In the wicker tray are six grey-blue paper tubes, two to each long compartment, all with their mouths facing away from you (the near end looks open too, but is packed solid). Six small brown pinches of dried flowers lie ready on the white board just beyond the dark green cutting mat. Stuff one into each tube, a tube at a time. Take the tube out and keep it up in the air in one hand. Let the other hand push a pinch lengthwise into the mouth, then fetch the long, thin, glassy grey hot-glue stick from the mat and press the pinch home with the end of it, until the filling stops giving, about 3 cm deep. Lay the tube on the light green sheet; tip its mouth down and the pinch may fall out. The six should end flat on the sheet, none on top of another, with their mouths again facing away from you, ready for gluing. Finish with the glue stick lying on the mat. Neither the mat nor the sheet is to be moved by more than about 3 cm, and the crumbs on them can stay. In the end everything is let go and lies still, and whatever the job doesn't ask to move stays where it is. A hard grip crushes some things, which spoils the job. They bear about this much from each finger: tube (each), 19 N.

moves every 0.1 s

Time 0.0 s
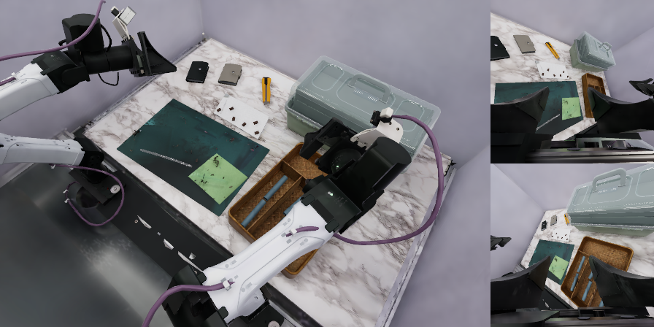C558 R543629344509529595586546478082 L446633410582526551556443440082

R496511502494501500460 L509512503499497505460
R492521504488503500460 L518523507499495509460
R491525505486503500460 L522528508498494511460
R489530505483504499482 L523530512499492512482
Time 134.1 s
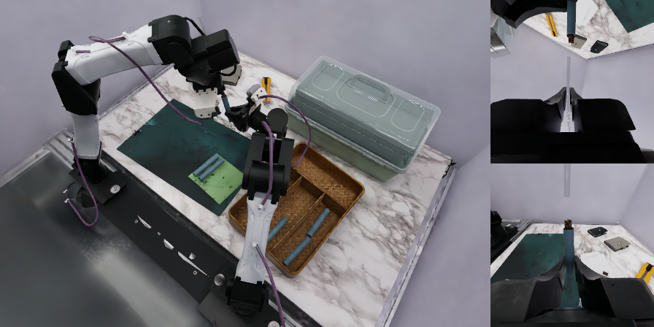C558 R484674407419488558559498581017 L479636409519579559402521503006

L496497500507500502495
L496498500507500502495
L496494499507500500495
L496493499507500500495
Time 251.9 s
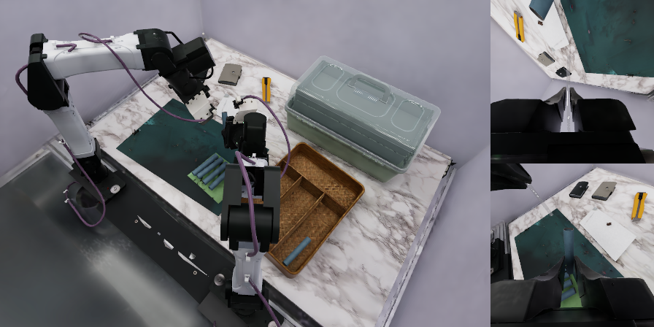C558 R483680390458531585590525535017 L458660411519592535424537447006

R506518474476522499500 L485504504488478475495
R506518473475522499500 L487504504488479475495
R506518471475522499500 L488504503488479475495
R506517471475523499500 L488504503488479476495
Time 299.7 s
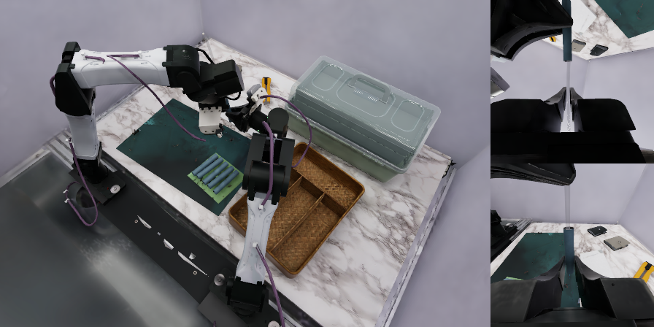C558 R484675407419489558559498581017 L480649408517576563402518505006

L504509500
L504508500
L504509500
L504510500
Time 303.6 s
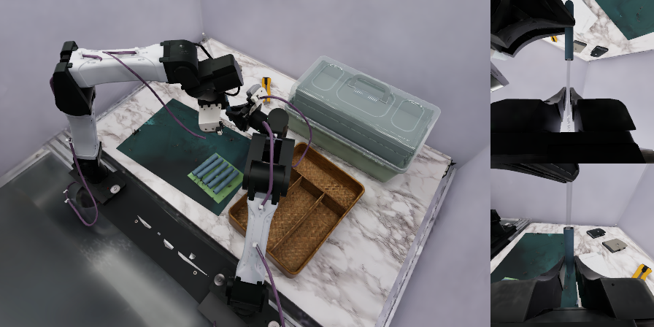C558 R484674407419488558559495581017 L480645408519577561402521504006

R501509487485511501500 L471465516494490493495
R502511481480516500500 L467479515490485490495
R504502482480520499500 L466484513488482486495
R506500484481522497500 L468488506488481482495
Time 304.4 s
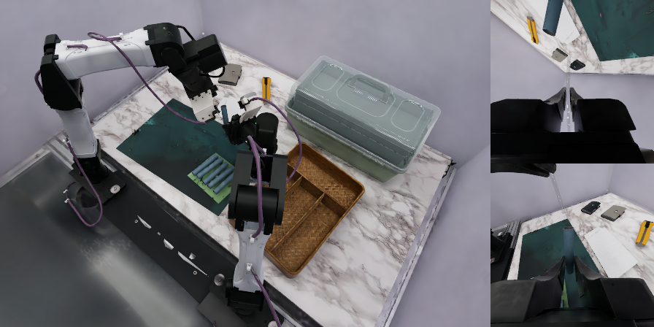C558 R483677395441513580580519556017 L466651412516588544411532467006

R509519478476523498500 L478503500488479477495
R510518477476522498500 L480503500488479477495
R510517476476523498500 L482503500488480476495
R510518474475523499500 L482503500488480476495
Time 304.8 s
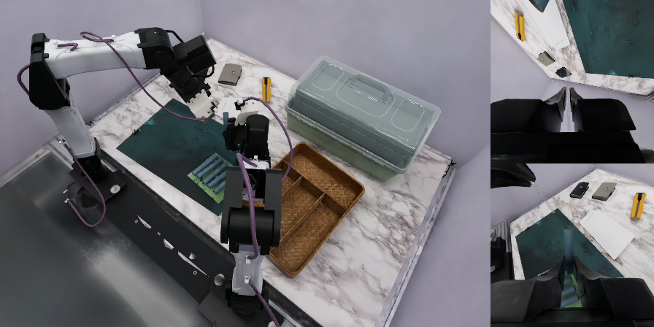C558 R484679389458530585590525536017 L459660412520592535425537446006

R509520472475523499500 L483503500488480476495
R509521470474523499500 L485502500489480476495
R510522469474523499500 L487503500489480476495
R511521469474524499500 L488504500488480476495
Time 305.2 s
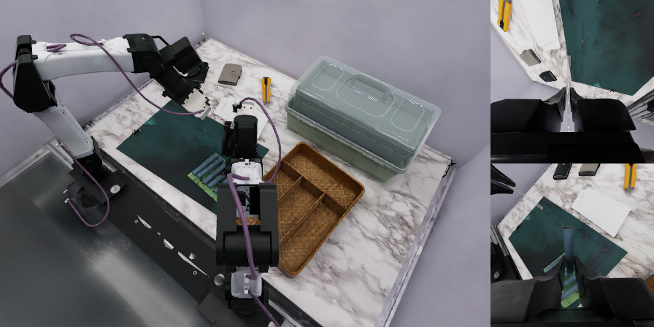C558 R484682381474548584595529514017 L452668411527593526443537427006

R511519469474524499500 L489504500488480476495
R511515470475524499500 L490504501488480476495
R510510472477524499500 L490504500489480476495
R510504475479525498500 L491504500489481477495
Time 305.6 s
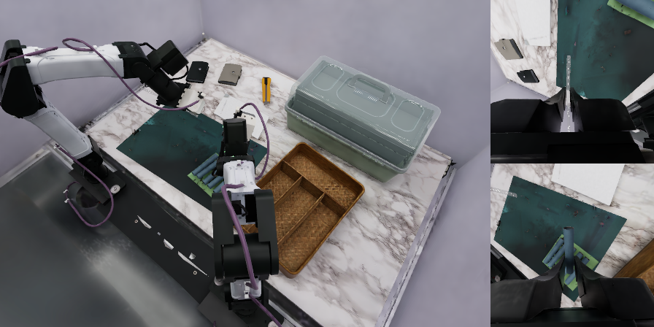C558 R484688372490568573596527489017 L446676411536591519465532412006

R510502475480525498500 L492504501489481477495
R510502474479525498500 L493504502489481476495
R511503473479525498500 L494504503489481476495
R511505471478525497500 L494504502489481476495
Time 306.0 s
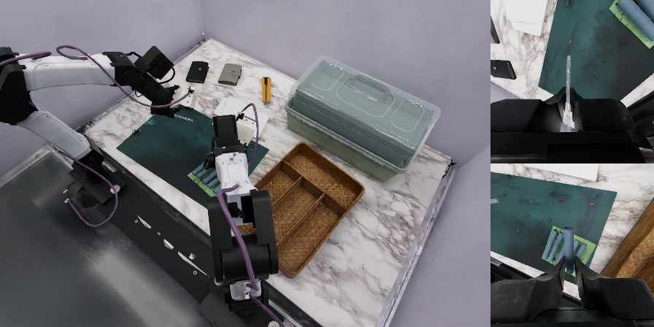C558 R485688366503579561591522466017 L439684410545588514488521403006

R510508470477524497500 L496503503490482476495
R510513468476524497500 L496504503490482476495
R510516467475524496500 L497503504491483477495
R510514472480519496500 L502496505495488481495
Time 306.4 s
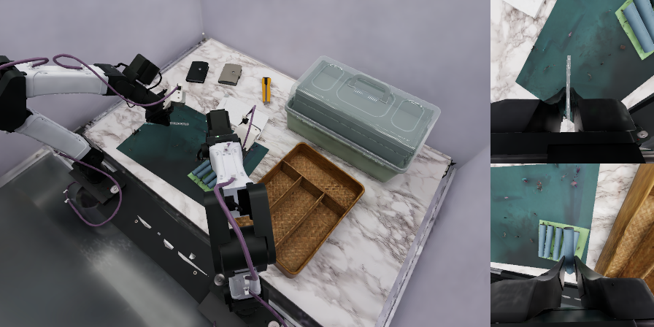C558 R485690360514589543583513446017 L434692409555583511510507401006

R509514477484515496500 L507493506498491484495
R509513481488512497500 L509492507500494486495
R508513485490510497500 L507495507501495488495
R507512489491509497500 L504497507501496490495
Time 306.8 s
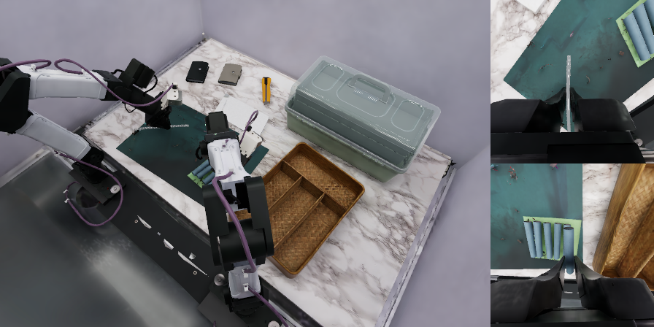C558 R486693355518593533578507438017 L433695408561579511518500402006

R506510491492507496500 L505495508502496491495
R506509492493507496500 L505494508503497492495
R506507493494506496500 L504496508503497492495
R506507493494506497500 L503497507502497493495
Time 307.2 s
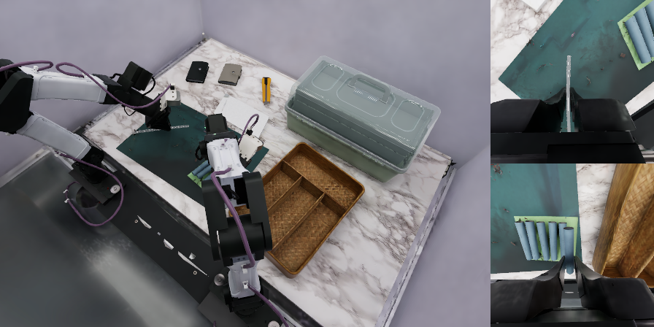C558 R486695354519594528576504435017 L433697408564576512521498402006

R506507493494506497500 L503497507502497494495
R506506494494505496500 L504494507502498495495
R506504495495504496500 L505491507503499495495
R506502496496503496500 L505490507504499495495
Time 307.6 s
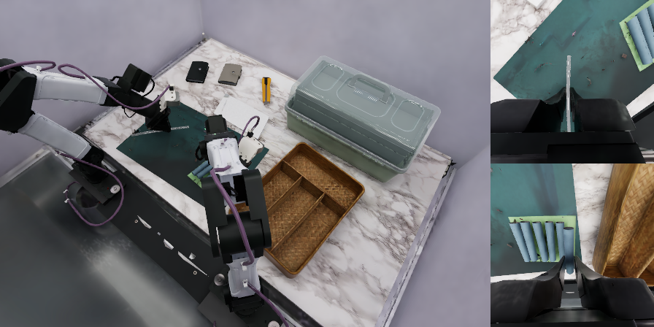C558 R486697353520595526574502433017 L433699409565575512522496403006

R506501497497502497500 L504490507504500496495
R506501497497502497500 L503491506503500496495
R506501497497502497500 L503490506503500497495
R506501497497502497500 L503490506504500497495
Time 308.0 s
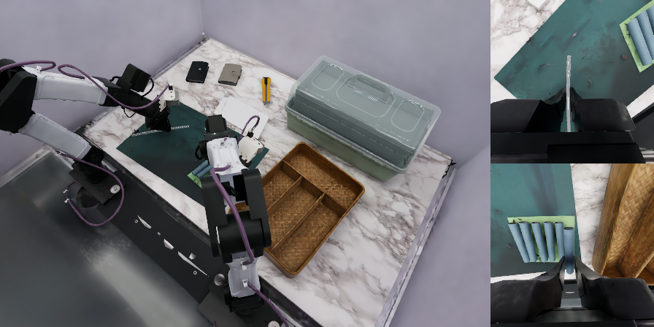C558 R486697353521595525574501432017 L433699409566575512523496403006

R505501497497502497500 L504491505504500498495
R504501497 L504491504503500498495
R502500498 L503493504503500498495
L502496503
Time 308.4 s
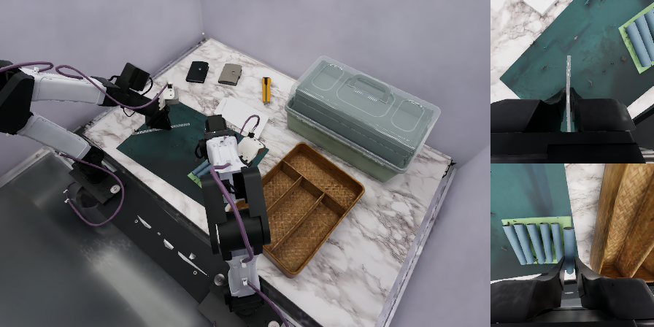C558 R487697352524595522573498431017 L434697410567573514523498403006

L502497502
L501498501
hold
hold
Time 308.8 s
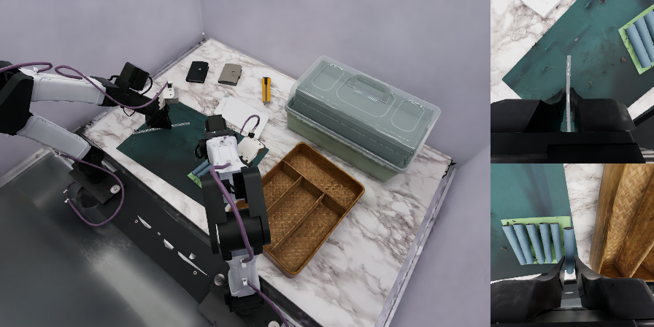C558 R487697352524595522572497431017 L434697410567572515523499403006

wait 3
R500507499 L500508501
R500513498 L500514501
R500516497 L500518500
R500520496 L497524497
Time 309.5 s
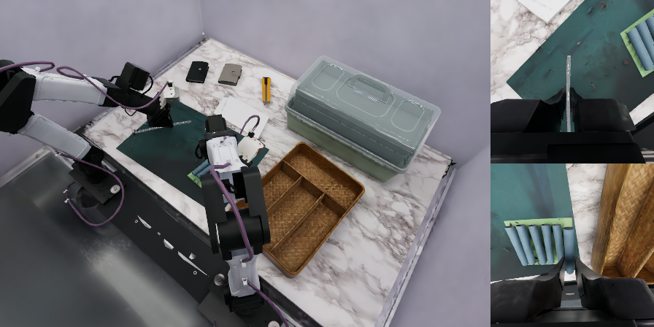C558 R487698353524594523572499431017 L435697412569571517523501403006

R500522494 L496525495497500503495
R500521495 L496523495497500502495
R500517496 L496518496498500502495
R498514498 L495516495
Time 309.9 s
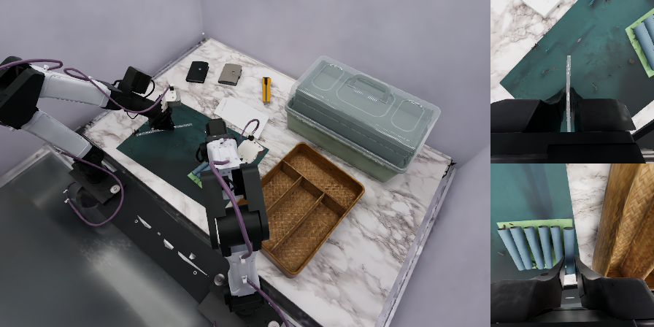C558 R487701353524594523572498431017 L435701412569571516523500403006

R497512499 L495515494498500502495
R496511501 L495515494497500502495
R495509501 L494516493497500503495
R496506502 L494515493496500503495
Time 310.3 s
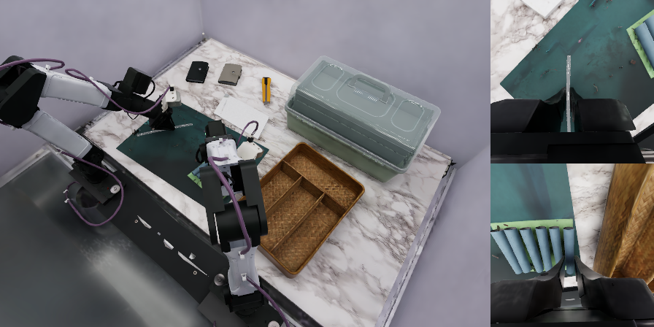C558 R487704352524595521572497431017 L435701412569570517523501403006

R496503503 L494514492497500503495
R497501504 L494513493497500503495
R497501504 L494513492497500503495
R498501503 L494512493497500503495
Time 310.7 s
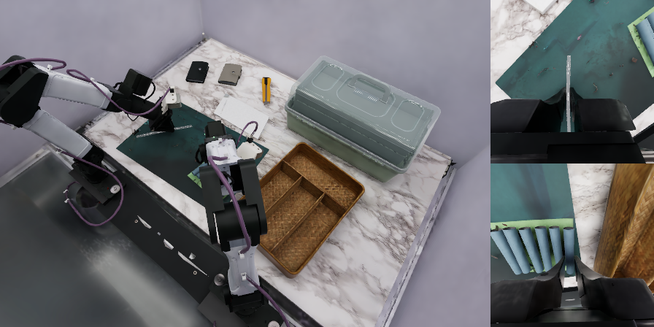C558 R486704352524595521572497431017 L435703411568572516523500403006

R498501503 L496508496
R498501503 L498503499
R499501502
hold
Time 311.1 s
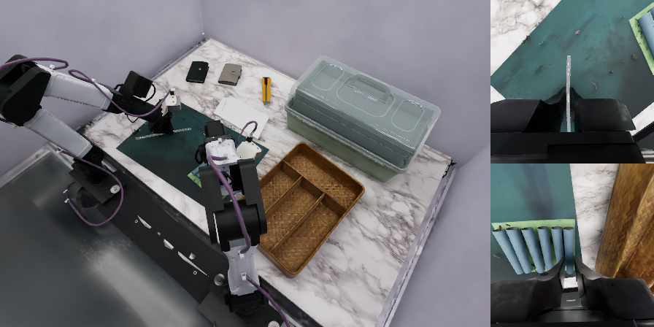C558 R486704353524595522572498431017 L434704410567573515523498403006

hold
hold
hold
hold
hold
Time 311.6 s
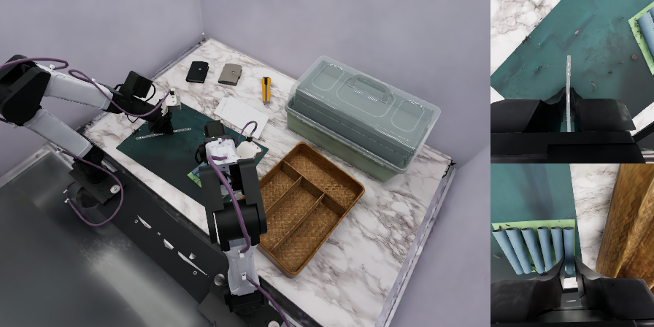C558 R486704354524595522572498431017 L434704410567573515523498403006

R500492499500500500514 L500493501500500500521
R500483499 L500487501500500500521
R500468498 L500481501500500500519
R500454498500500501492 L501475502
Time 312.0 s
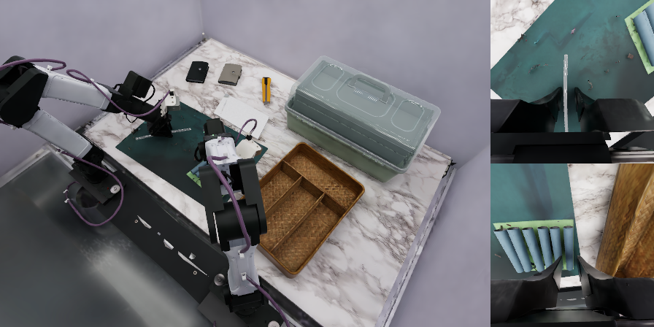C558 R486702355524595522572498431029 L433704409566573514523497403026

R500453496500500501490 L503474504
R505449490500500501492 L502473504
R509449484 L499473503
R513448479 L497471502
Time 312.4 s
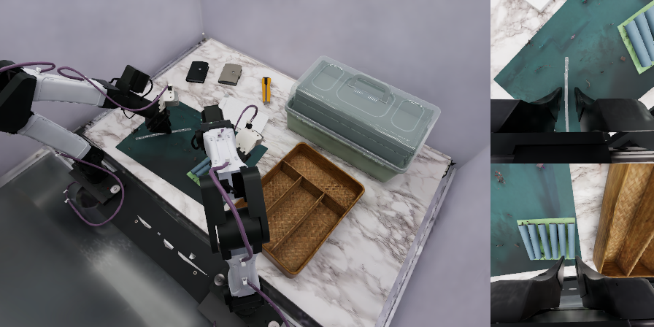C558 R486689355523594524573500431021 L433698409567573514523498403026

R511458482 L498475504
R520467475 L495473503
R529476467496499500500 L491471501
R537478460496499500500 L488465501
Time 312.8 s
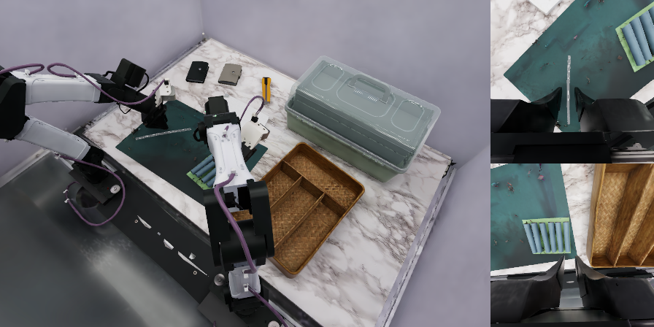C558 R491680353524594526571501430021 L431693410566574516525499403026

R529484463496498500500 L492468501
R527489461495497501500 L492468498500503498500
R526494460494496502500 L490471495498503499500
R530496457494496502500 L488468495498503499500
